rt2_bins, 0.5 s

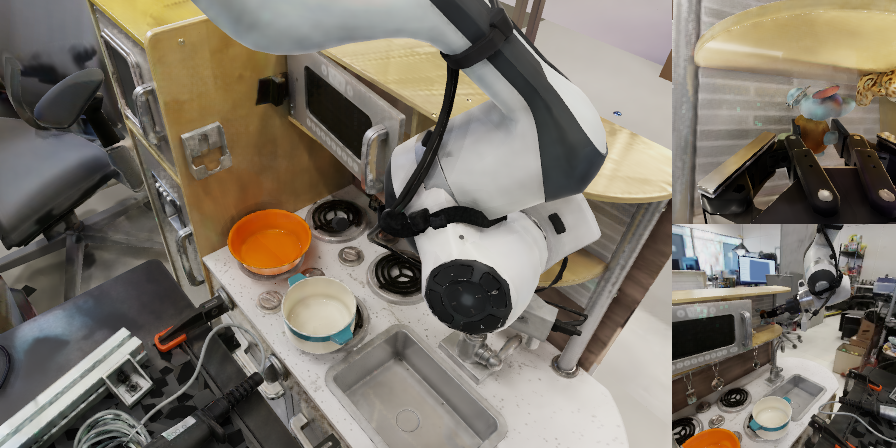R 735 -59 312, 84 37 -40, -40 92 0, 35. Camera 211 -333 777, 43 58 -69, 81 -59 0

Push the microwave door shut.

0 128 128 128 128 129 128 52
